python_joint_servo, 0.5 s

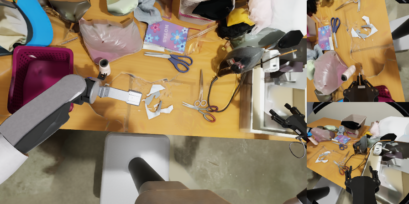R joints -25 41 57 -118 12 56 71, 361 -428 258, 74 31 -60, 38 -93 -1, 70. L joints -89 72 102 -113 -9 28 -55, 421 249 129, 29 -16 -94, -94 14 -32, 4. Camera 262 210 862, 14 -21 -97, 6 -97 22
right.servo_j([-0.437, 0.713, 0.998, -2.060, 0.214, 0.973, 1.235])
right.gripper.move(0.070)
left.servo_j([-1.550, 1.260, 1.781, -1.977, -0.156, 0.488, -0.952])
left.gripper.move(0.004)

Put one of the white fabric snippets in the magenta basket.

left.servo_j([-1.541, 1.480, 1.752, -1.635, -0.397, 0.181, -1.030])
left.gripper.move(0.000)
